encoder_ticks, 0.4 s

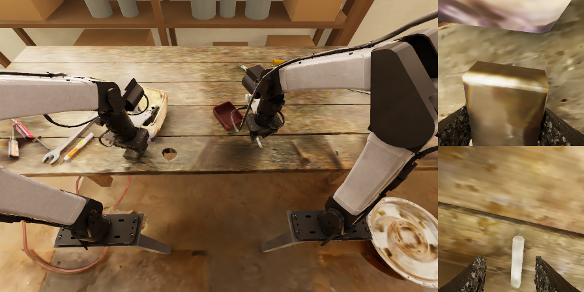R joints 29 105 67 -50 0 16, 285 -148 31, 4 2 -100, 23 -97 -1, 38. L joints -16 87 48 -48 -6 0, 239 257 35, 7 8 -99, -29 -95 -10, 49. Camera -89 0 555, 54 -2 -84, -2 -100 1
2383,3238,2811,1481,2045,2229,38,1863,3034,2590,1500,1980,2050,49

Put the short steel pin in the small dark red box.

2380,3251,2789,1495,2045,2232,39,1865,3036,2589,1522,1945,2043,6
